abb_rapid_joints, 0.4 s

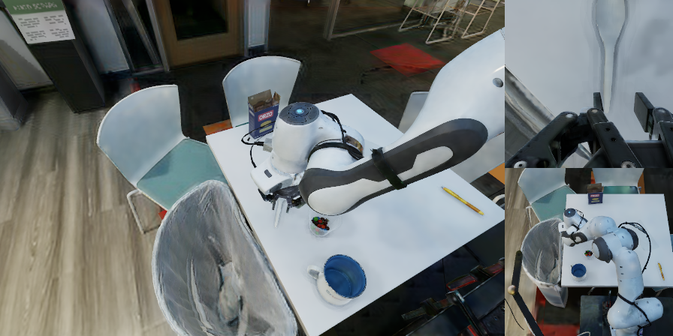R joints 14 48 15 -98 -23 143 -98, 589 315 64, 5 -4 -100, -64 -77 0, 37. Camera 286 562 672, 59 -29 -76, -43 -90 2
MoveAbsJ [14.5,47.7,15.4,-97.9,-23.1,143.2,-97.9], vmax, fine, tool0;
g_MoveTo 36.8;

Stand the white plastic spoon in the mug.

MoveAbsJ [16.6,54.2,12.7,-93.4,-25.6,145.9,-96.6], vmax, fine, tool0;
g_MoveTo 31.8;
